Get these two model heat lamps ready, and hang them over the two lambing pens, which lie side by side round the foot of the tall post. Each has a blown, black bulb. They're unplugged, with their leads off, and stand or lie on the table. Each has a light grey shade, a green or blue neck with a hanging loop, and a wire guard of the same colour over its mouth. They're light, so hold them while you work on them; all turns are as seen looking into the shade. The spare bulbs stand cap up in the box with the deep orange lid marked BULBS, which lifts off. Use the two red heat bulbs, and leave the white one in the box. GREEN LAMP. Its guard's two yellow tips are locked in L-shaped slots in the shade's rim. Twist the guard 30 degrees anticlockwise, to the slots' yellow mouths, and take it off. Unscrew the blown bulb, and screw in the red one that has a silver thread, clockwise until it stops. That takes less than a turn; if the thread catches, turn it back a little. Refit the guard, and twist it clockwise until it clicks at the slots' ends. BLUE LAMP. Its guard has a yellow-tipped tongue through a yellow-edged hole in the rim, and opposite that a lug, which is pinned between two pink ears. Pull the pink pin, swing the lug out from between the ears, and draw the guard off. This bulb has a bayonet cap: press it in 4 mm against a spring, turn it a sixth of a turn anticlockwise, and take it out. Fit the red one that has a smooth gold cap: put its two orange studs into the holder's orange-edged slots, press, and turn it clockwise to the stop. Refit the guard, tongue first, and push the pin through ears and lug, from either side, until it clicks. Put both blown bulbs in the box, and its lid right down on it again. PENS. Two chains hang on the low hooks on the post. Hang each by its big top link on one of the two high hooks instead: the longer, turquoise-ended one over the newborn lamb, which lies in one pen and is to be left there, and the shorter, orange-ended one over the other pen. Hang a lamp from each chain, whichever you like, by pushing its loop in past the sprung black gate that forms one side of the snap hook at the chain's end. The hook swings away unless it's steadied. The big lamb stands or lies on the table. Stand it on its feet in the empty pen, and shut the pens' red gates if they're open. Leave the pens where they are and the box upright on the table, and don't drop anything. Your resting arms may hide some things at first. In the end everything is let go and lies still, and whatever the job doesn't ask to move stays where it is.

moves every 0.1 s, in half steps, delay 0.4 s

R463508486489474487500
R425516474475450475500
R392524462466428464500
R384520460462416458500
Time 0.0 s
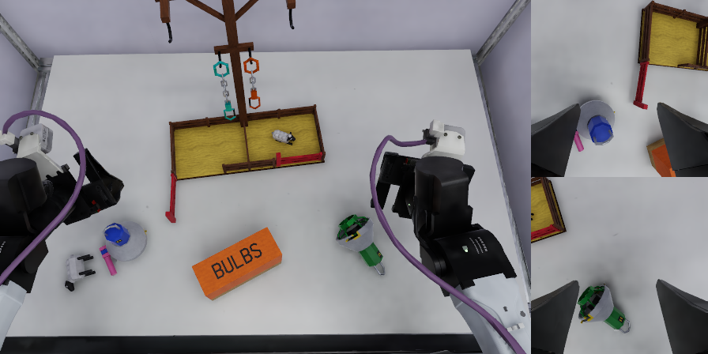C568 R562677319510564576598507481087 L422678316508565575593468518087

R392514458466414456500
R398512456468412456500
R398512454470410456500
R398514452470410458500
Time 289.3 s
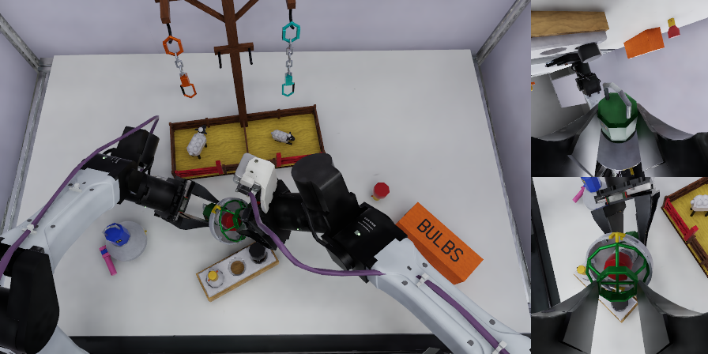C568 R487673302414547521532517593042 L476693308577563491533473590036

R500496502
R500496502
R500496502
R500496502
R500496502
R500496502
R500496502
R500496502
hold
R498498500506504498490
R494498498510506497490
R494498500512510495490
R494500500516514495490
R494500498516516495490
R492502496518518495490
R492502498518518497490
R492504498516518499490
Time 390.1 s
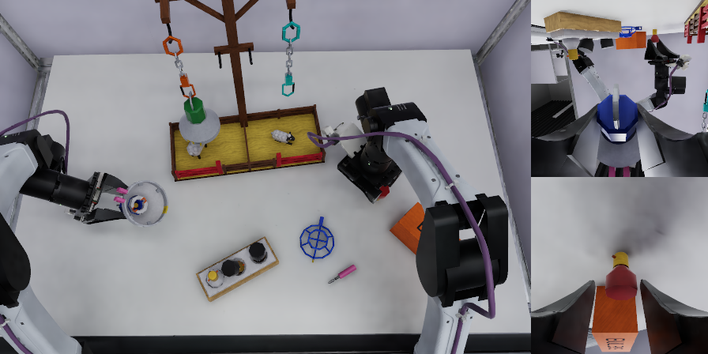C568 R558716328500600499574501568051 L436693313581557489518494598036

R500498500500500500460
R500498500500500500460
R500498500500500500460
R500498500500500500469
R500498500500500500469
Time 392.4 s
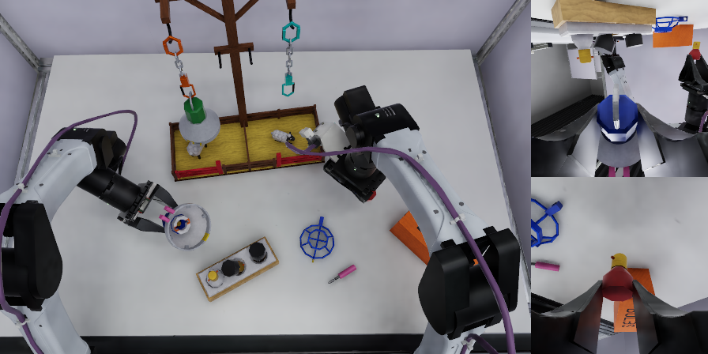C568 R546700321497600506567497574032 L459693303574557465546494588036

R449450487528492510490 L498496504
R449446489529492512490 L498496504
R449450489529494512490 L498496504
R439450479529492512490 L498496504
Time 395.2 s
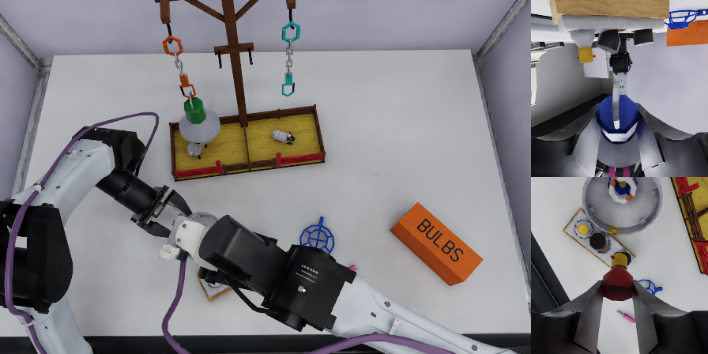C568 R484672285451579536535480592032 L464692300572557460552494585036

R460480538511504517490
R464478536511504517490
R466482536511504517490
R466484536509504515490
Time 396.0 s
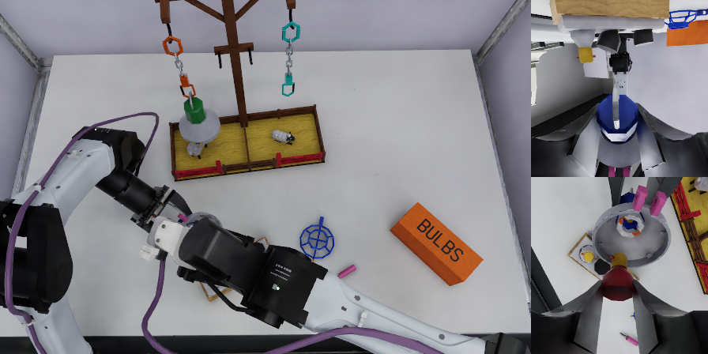C568 R475676288446576537534480592032 L464692300572557460552494585036

R476472531511504515490
R480472529509504515490
R483472527509504513490
R483472527509504513490
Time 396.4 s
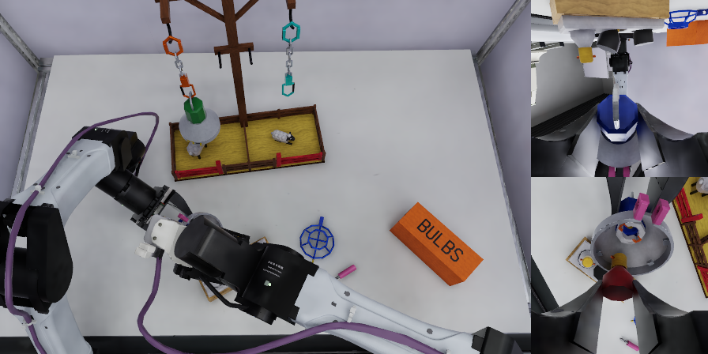C568 R474678289447576537535480592032 L464692300572557460552494585036

R483472527509504513490
R485474525509504513490
R487476519507502510490
R491480514506502506490
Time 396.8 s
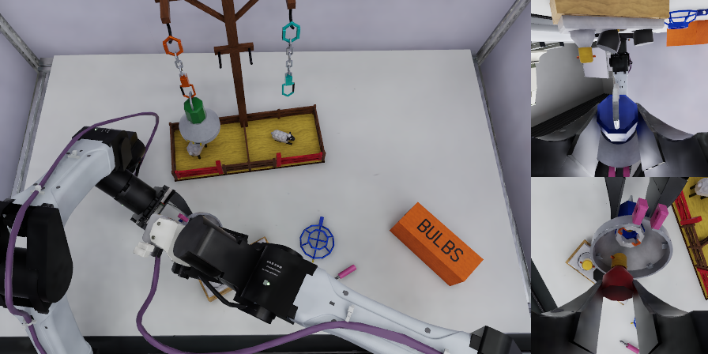C568 R473678290446575537535480592032 L464692300572557460552494585036

R496486508
R498492504
hold
R504506498
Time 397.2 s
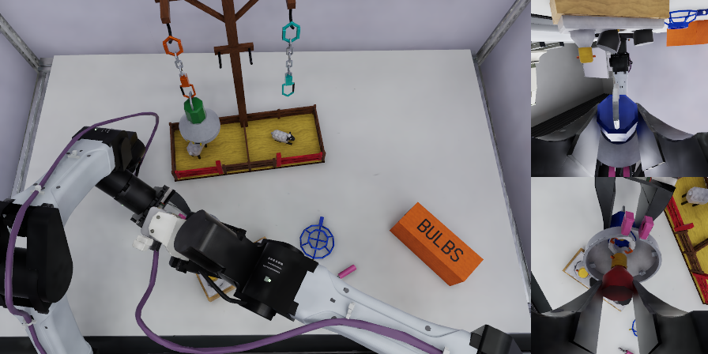C568 R471676292443572540537479591032 L464692300572557460552494585036

R504506498
R504506498
R502506498
R502506498
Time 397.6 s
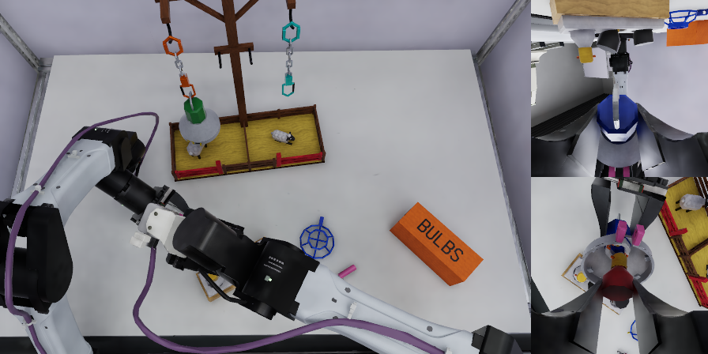C568 R470674293442570541538479590032 L464692300572557460552494585036

R502506498
R504504496
R504502496
R504502496
R504502496
R504502498
R502502498
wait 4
R498504502 L498500502
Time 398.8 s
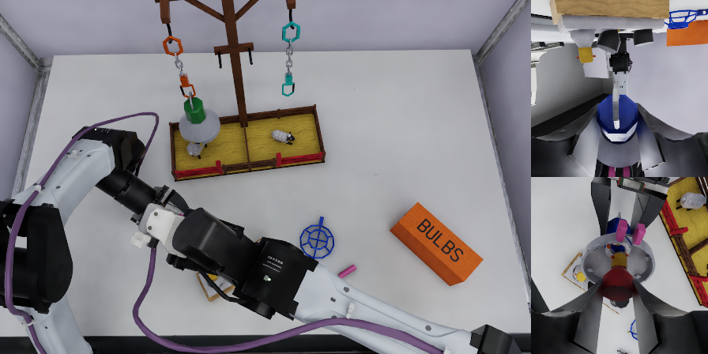C568 R470675293443571541538479590032 L464692300572557460552494585036

R494506504500498498490 L494500504500498502490
R492510506 L496500504
R487512509500496496490 L496500502
R485512511500496496490
R481508513500494496490
R485500511
R490496507
R492496506
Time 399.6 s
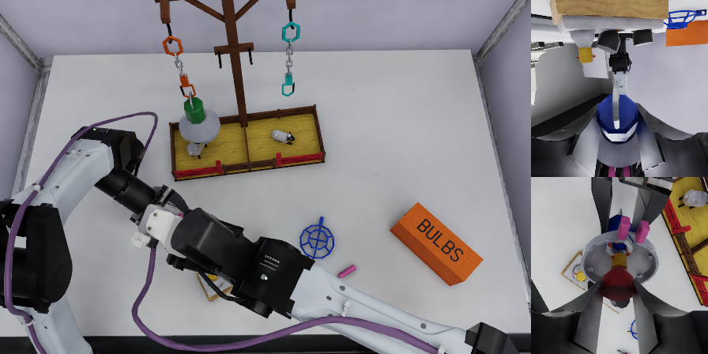C568 R470677293444572540537478590032 L464692300572557460552494585036

R492496506
R492496506
R492496506
R492496504
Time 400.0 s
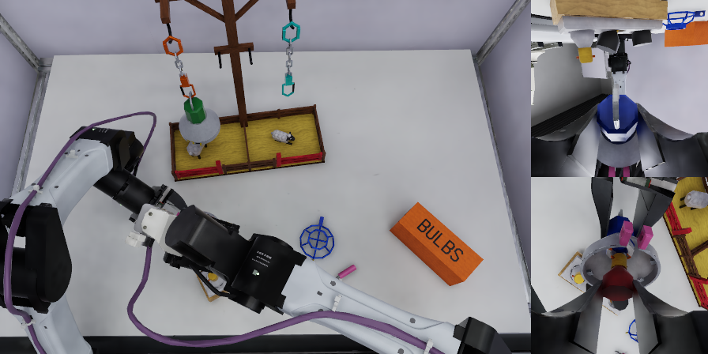C568 R469678294445574540536478591032 L463693300572557461551494586036

R494498502
R494500500
R496500500
R496498500
hold
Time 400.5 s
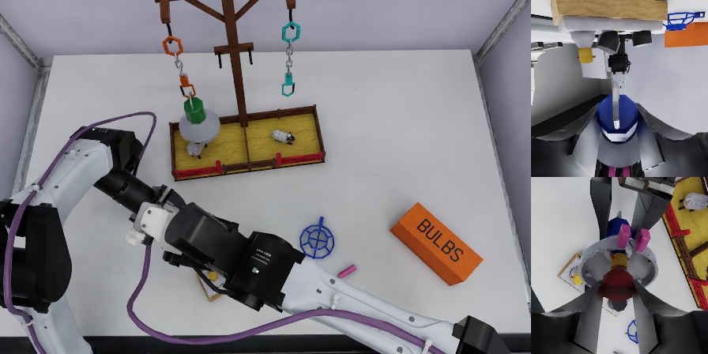C568 R469677295445573539535478591032 L463693300572558461551495586036

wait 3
L504500500
L508502498500502498490
L508502498
L508502500
L508502500
L508502500
L508502500
L508502500
L508502500
L506500500
hold
hold
R498504504
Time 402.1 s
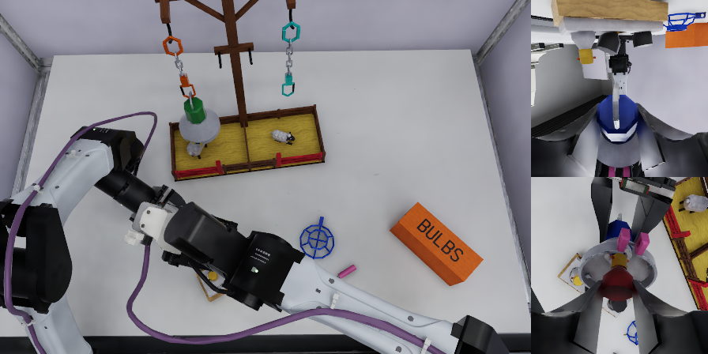C568 R468677295444573539534478591032 L464693300571558460552494585036

R496508506500502502490
R494510508
R492512508
R491514510500500504490 L498504502
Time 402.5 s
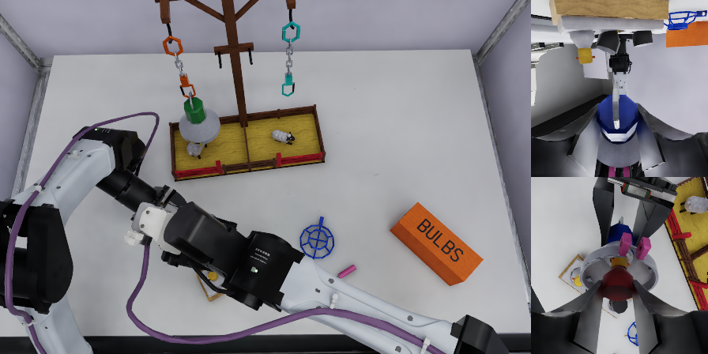C568 R468677295444573539534478591032 L464693300571558460552494585036

R492514508
R494510506
R496508504 L498504500
R498508504 L498504500
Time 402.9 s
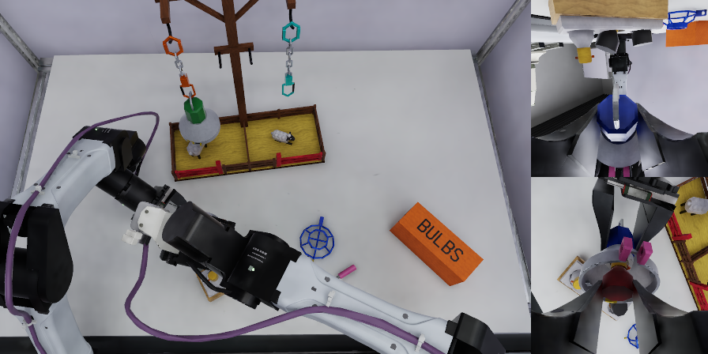C568 R467679295444573539535478591032 L464692300572557460552494585036

R498506504 L498504500
R498508504 L498504500
R498508504 L498504500
R498506504 L500504498
R498504502
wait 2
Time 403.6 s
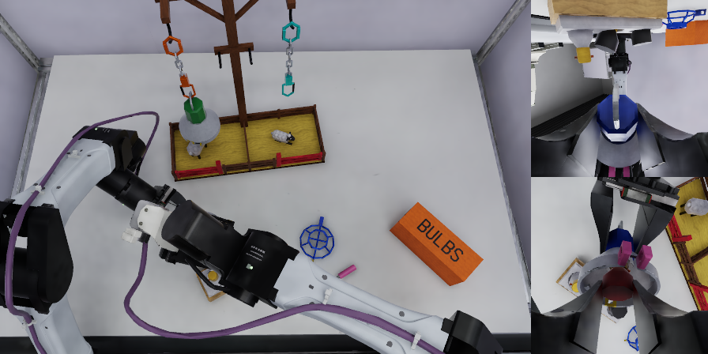C568 R467679296444573539535478591032 L464692300572557460552494585036

hold
hold
hold
R498504502
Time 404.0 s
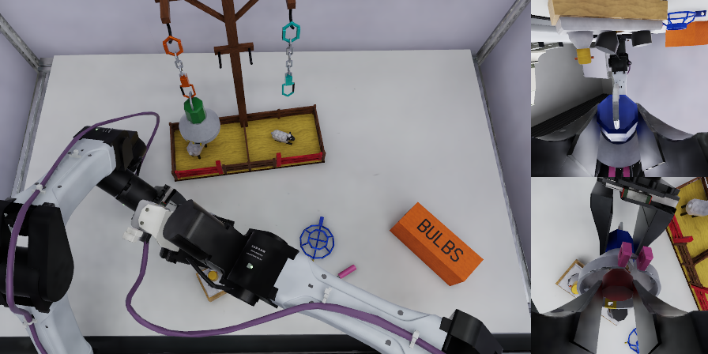C568 R466680296443572539535478591032 L464693300572557460552494585036

R494508504
R492512506
R490516507500498500490
R492512508
R494510504
R496508504483516511490 L500498496
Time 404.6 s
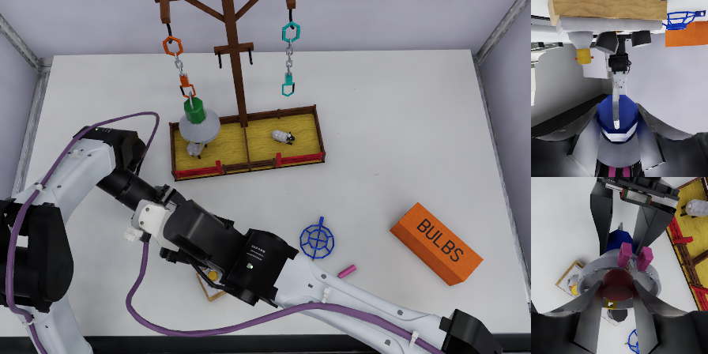C568 R466680297443572539535478591032 L464693300572557460552494585036

R496506506469534522490 L500498494
R498506506456552532490 L500498494
R498506506450560537490 L500496494
R498506504446566539490 L500496494
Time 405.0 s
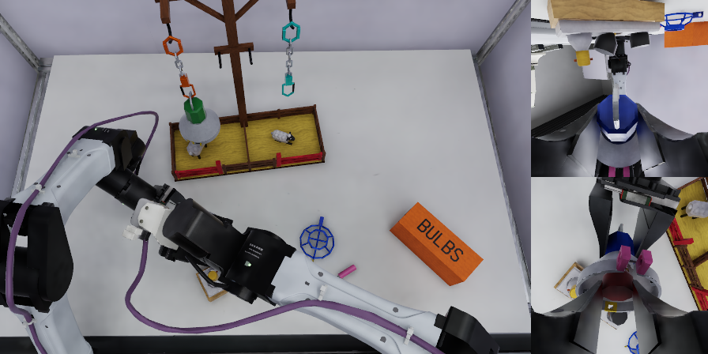C568 R466681297443572539536479591032 L464693301572558461552493585036

R498506504444568541490 L502496494
R500504506444570541490 L504494494
R502502506444570541490 L504490494
R504500504444570541490 L506488494494498496490
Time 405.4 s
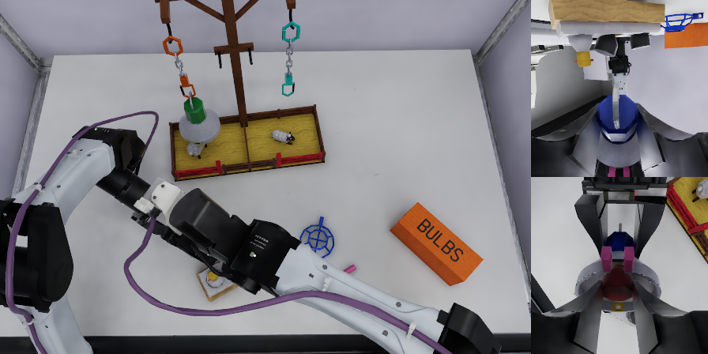C568 R466681298441571538555501584032 L464694301571558461552493585036

R504498504444572541490 L506486494494498496490
R504498502458554530490 L508486494494498494490
R502496502473536519490 L508486494494498494490
R508486492492514506490 L508486494494498494490
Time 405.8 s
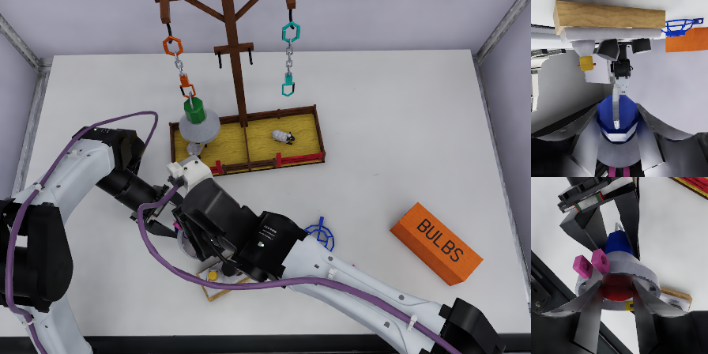C568 R466683299440571538574532559032 L463695301570560461553493585036

R515476485502500498490 L508486494496498496490
R515478485504498496490 L508486496496498494490
R515480487 L506488496
R515486491 L504494498
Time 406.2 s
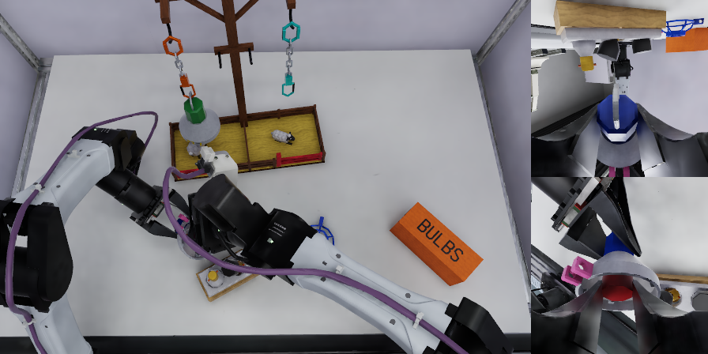C568 R467683300440570539580550533032 L463695301570560461553493585036

R514490493
R512490493
R512490493
R512492495
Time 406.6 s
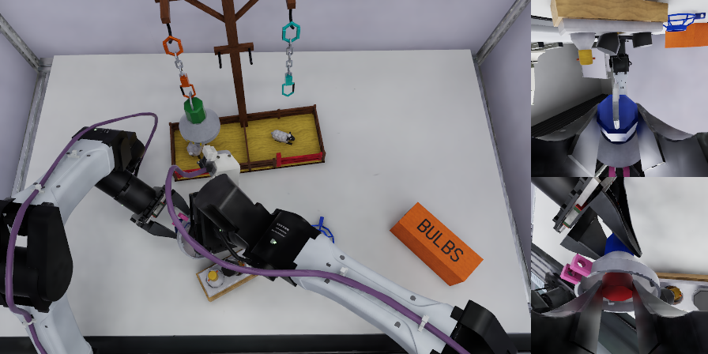C568 R467681300439569539579551533032 L464693300572557460552495586036

R510492495 L498500504
R506494496 L496502504
R504496496 L494504504
R504498498 L494504504
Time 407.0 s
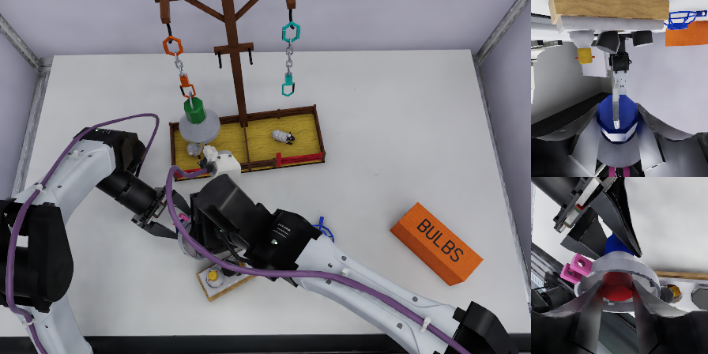C568 R468681299440570539580550533032 L464693300572556460552495585036

L494504504
L494504504
L494504504
L494504504
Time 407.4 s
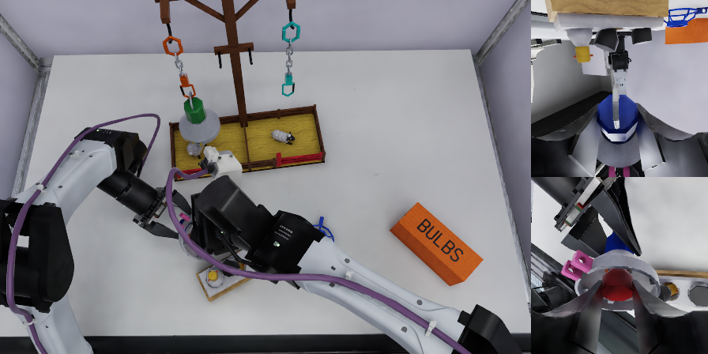C568 R469680299440570540580549534032 L465693300573555460551494586036

L494504504
L496504504
L498504502
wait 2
R500502500500500500517
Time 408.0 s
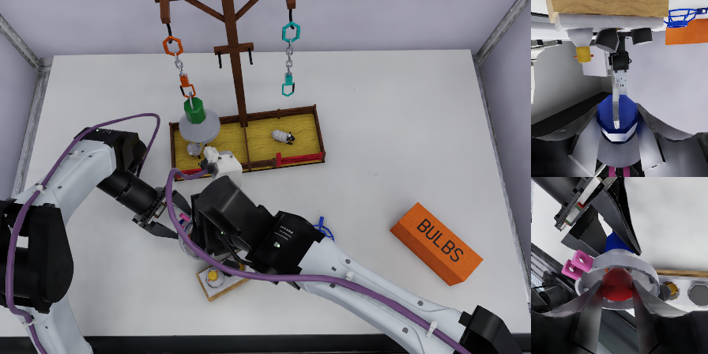C568 R469680299440570540580549534032 L465693300572556460552494585036

R500502500500500500517
R500502500500500500516
hold
hold
hold
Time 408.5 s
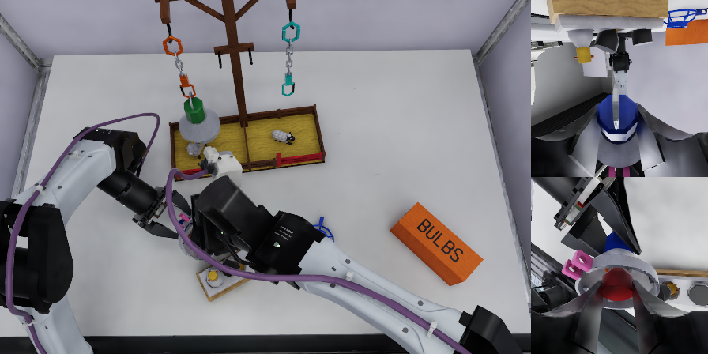C568 R469680299441570540580549534039 L464693300572557460552494585036

hold
R519474485
R540448472
R572448470494506494500
R593462475489512487500
R609518492475522473500
R620572510464530460500
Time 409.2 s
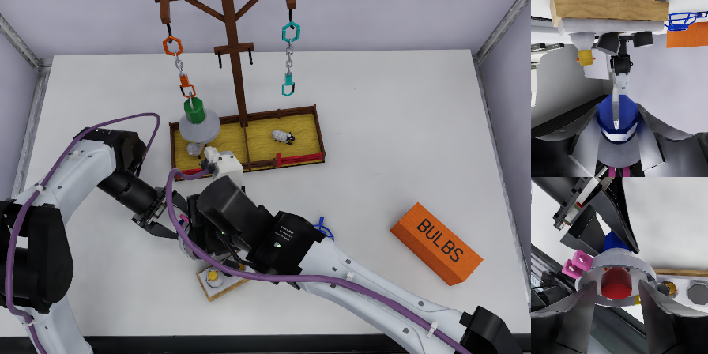C568 R470679298441570540581548534048 L464693300571558460553494585036

R621604517456534454509
R621616517450536453509
R619622514448538453509
R620620510446538455500
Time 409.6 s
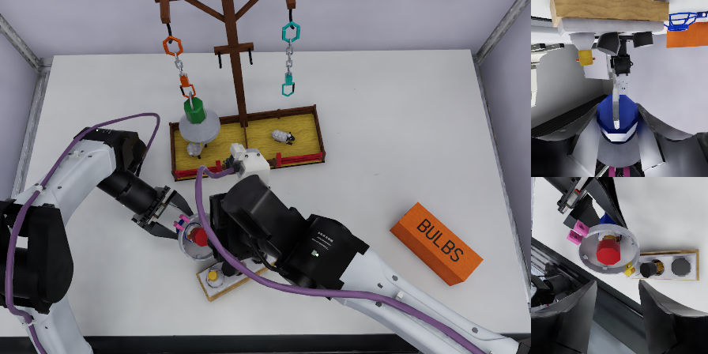C568 R482671296445573541584547529048 L464693300571558460553494585036

R620614508444538457500
R620610506444538461500
R620608506444538461500
R618604504444538463500
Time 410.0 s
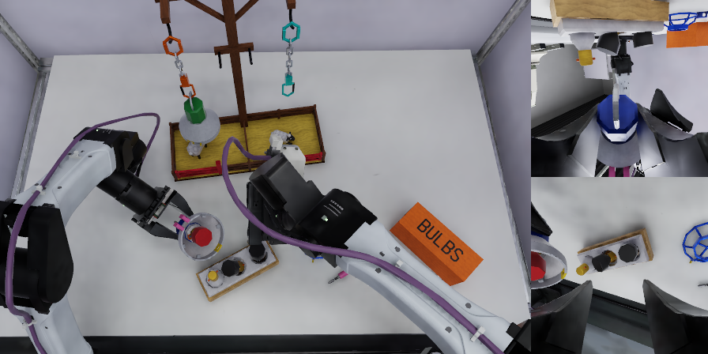C568 R500685301468589533595532506058 L464693300571558460553494585036

R580572496457526474500
R547542487471516482500
R519516479483506489500
R507506480488502493500
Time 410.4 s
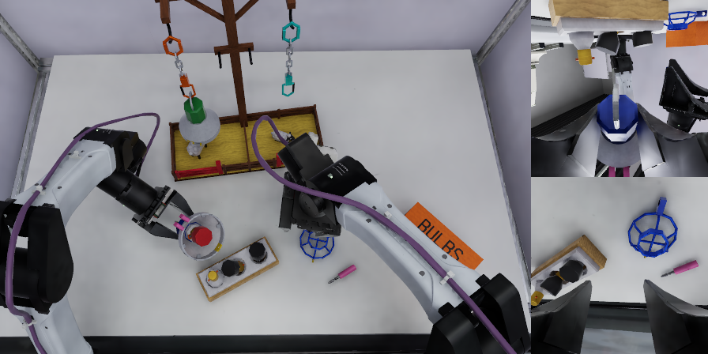C568 R518701305490598515598513482059 L464693300572557460552494585036

R505508482488502493500
R507510482488504493500
R505510484490502493500
R503512486492502496500
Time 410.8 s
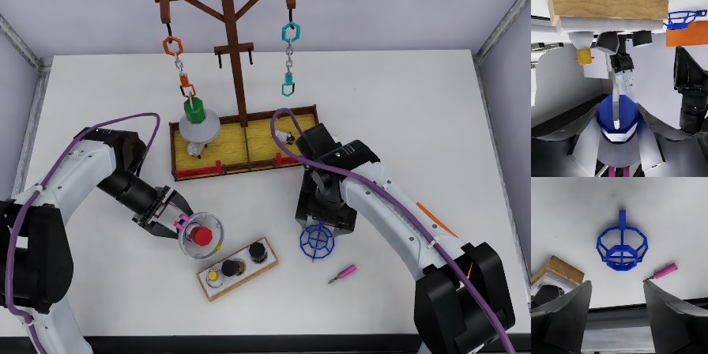C568 R526707307497600505596504473059 L464693300572557460552493585036

R502510492494502498500
R500506496
R500504498
hold
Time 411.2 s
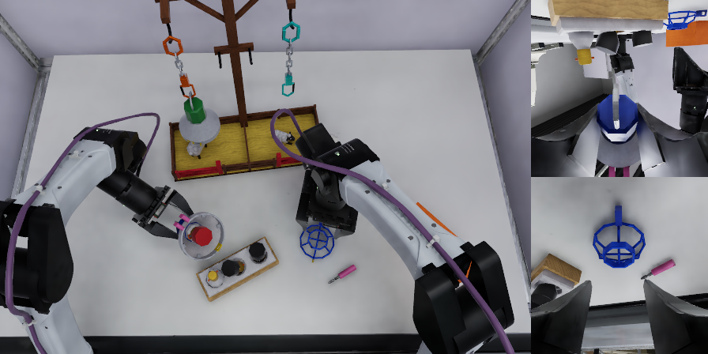C568 R526707306499600502596502473059 L464693300572557460552493585036

hold
hold
R498520498502498500500
R496534496
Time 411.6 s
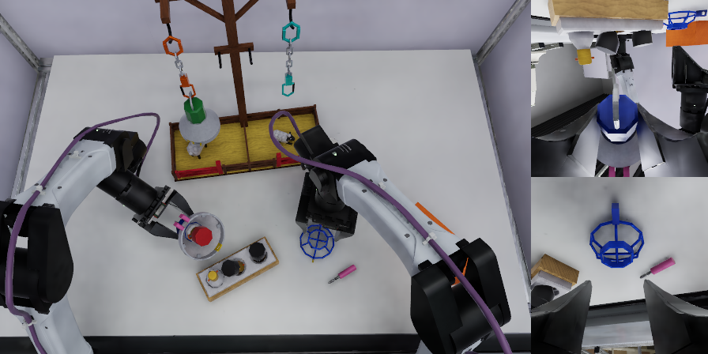C568 R527708305500600500596500472059 L464693300572557460552493585036

R494546494504498498500
R494540496
R494536502508498500500
R496532506508498500500
R498530506508498500500
R498528506506498500500
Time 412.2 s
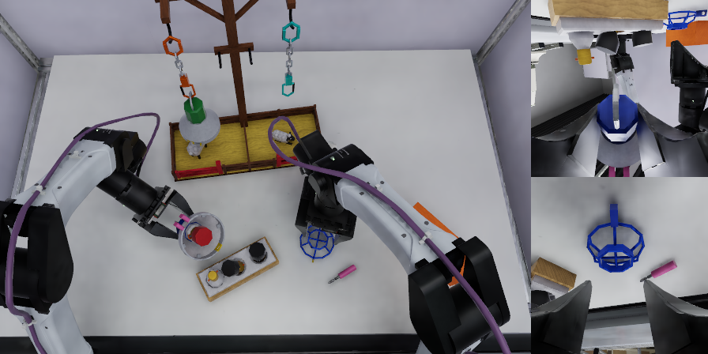C568 R526711303500600499596499473059 L464693300572557460552493585036

R498528504506498500500
R498528502
R498530500
R498524502
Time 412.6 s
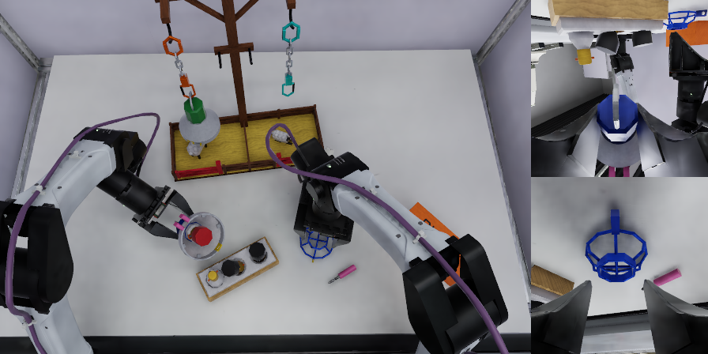C568 R526715303500600501596500473059 L464693300572557460552493585036

R500518502
R500512502
R500510500
R502510500
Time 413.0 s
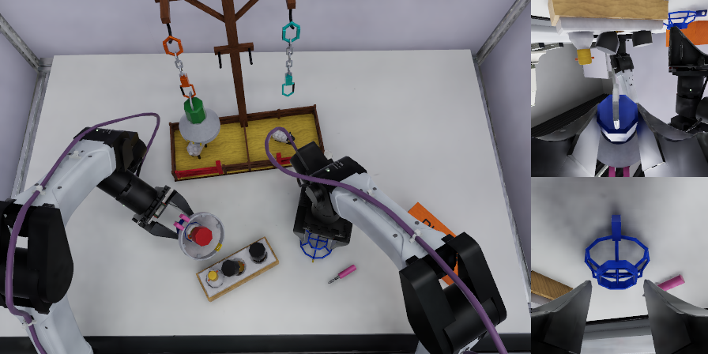C568 R526718303500600502596500474059 L464693300572557460552493585036

R502510498
R502508498
hold
hold
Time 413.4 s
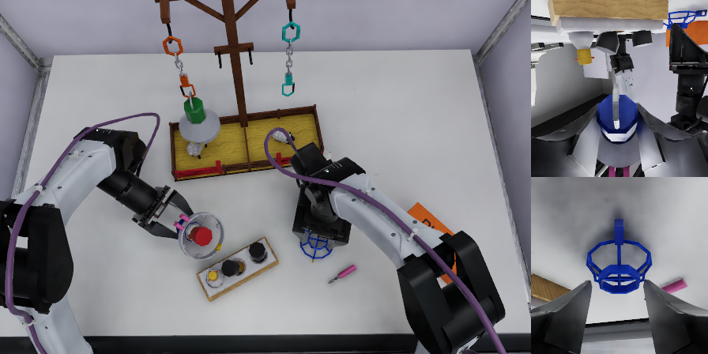C568 R526719303500600502596501474059 L464693300572557460552493585036

hold
hold
hold
hold
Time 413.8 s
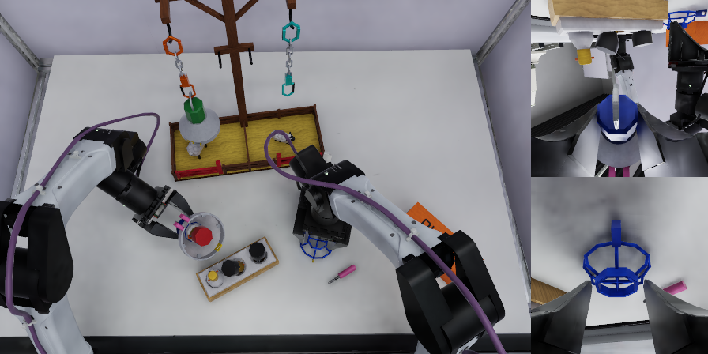C568 R526720303501600503597500474059 L464693300572557460552493585036

R500498500502500498460
R500498500502500498460
R500498500502500500460
R500500496498500500460
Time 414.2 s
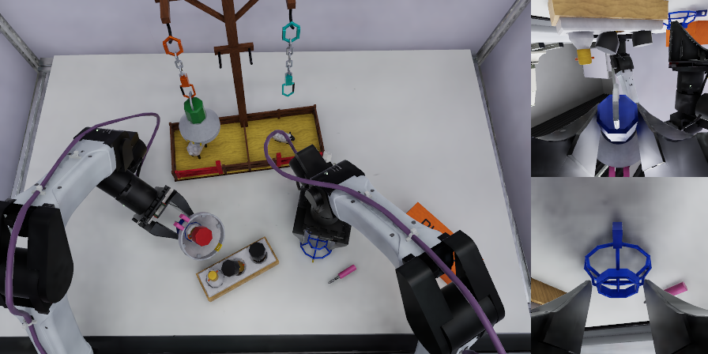C568 R526720303501600503597500474059 L464693300572557460552493585036

R500500496498500500460
R500500496498500500460
hold
hold
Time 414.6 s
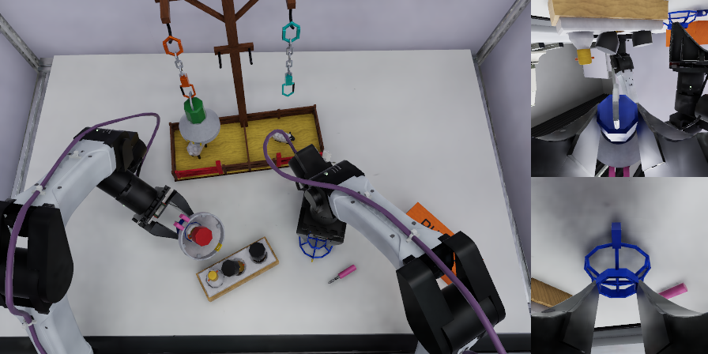C568 R526720304501600505597500474042 L464693300572557460552493585036

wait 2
R500462496
R498424496500498500490
R478386491512482507490
R454352496527464513490
R432338490545444522490
R423336488553432525490
R419348488559424525490
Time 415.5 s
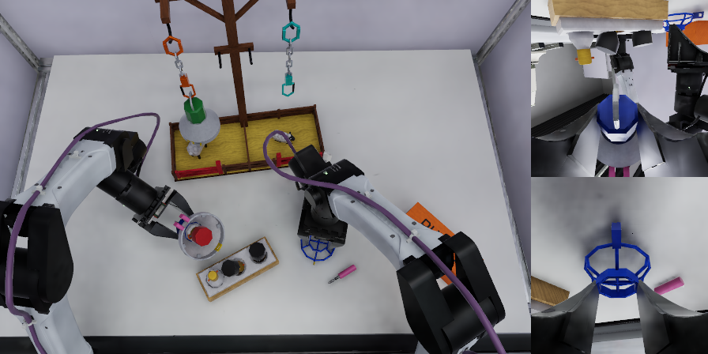C568 R526717302502600502597498475042 L464693300572557460552493585036

R416356491561420523490
R410364493567420526490
R402362501573420528490
R396364504578420532490
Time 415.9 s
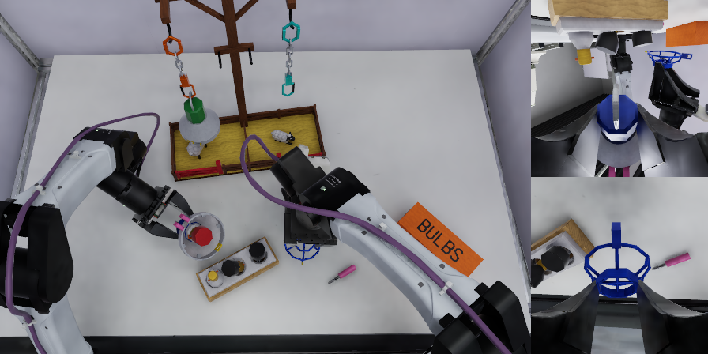C568 R515697298490598518599510500042 L464693300572557460552493585036

R394364506582422536490
R390372506584424539490
R388380502586426541490
R393414514574440536490
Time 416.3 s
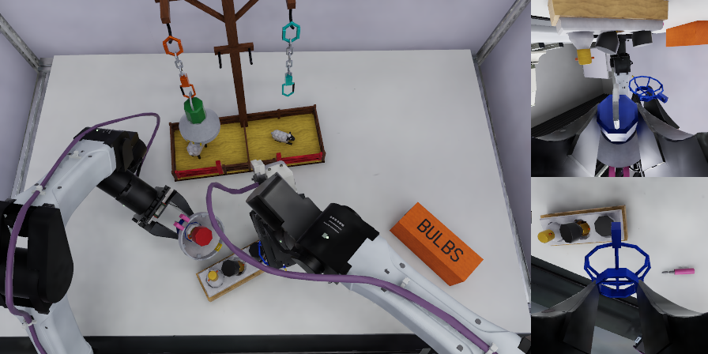C568 R502682291471590532590515541042 L464693300572557460552493585036

R396440530564454534490
R409466549547472529490
R419486558533484524490
R435482547523490519490
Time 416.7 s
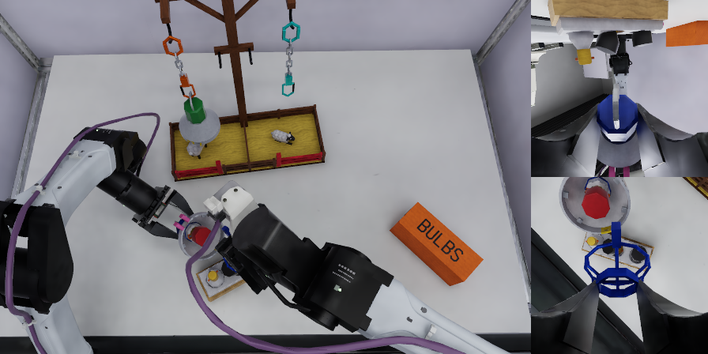C568 R488670286445572541566508575042 L464693300572557460552493585036

R452476535519494517490
R469460524517494519490
R475454523515496519490
R479458521515496517490
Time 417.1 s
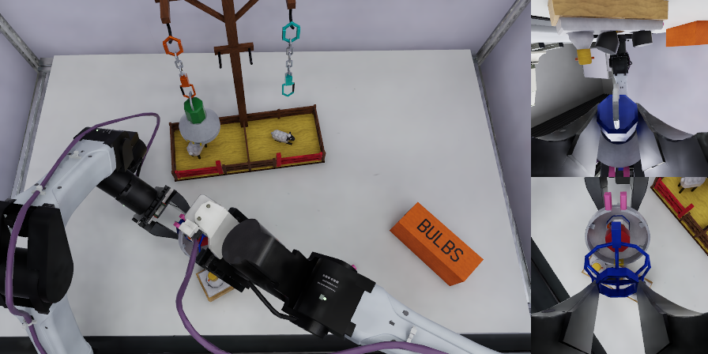C568 R479671289435562544555498584042 L464693300572557460552493585036

R481458519513496515490
R481462515511496515490
R485468509509498511490
R490474507506498508490
